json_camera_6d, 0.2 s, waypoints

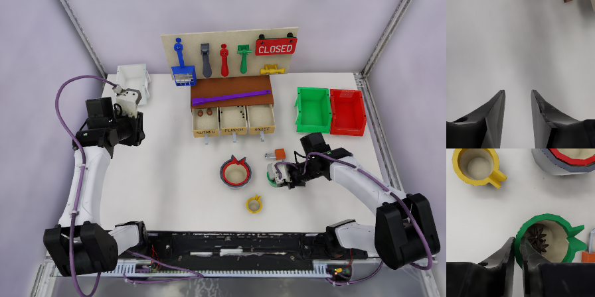R 185 117 941, -70 37 62, -19 -92 34, 8. L -269 -46 901, 21 -26 94, 96 21 -15, 28. Camera 957, -3 -49 -87
{"right": {"position": [0.185, 0.117, 0.941], "rotation": [-0.694, -0.122, -0.710, -0.187, -0.921, 0.342], "gripper": 0.008}, "left": {"position": [-0.269, -0.046, 0.901], "rotation": [0.163, -0.943, -0.290, 0.965, 0.214, -0.152], "gripper": 0.028}}

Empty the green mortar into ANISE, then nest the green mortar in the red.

{"right": {"position": [0.176, 0.073, 0.903], "rotation": [-0.674, -0.323, -0.664, -0.013, -0.894, 0.448], "gripper": 0.000}, "left": {"position": [-0.270, -0.047, 0.900], "rotation": [0.162, -0.943, -0.290, 0.965, 0.213, -0.153], "gripper": 0.028}}
